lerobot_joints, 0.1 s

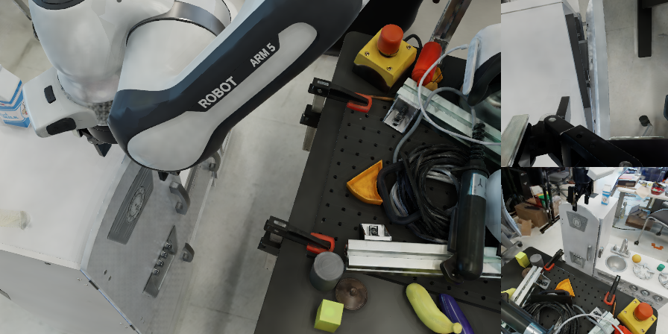R joints 17 17 0 -123 2 139 -71, 545 169 50, -1 0 -100, -100 6 1, 88. Camera 278 452 780, 15 -41 -90, -94 -34 0
{"j1.pos": 16.8, "j2.pos": 17.0, "j3.pos": 0.2, "j4.pos": -122.5, "j5.pos": 1.8, "j6.pos": 139.2, "j7.pos": -71.3, "grip.pos": 100}

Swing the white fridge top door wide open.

{"j1.pos": 16.8, "j2.pos": 17.7, "j3.pos": 0.2, "j4.pos": -122.8, "j5.pos": 1.2, "j6.pos": 140.4, "j7.pos": -72.3, "grip.pos": 100}
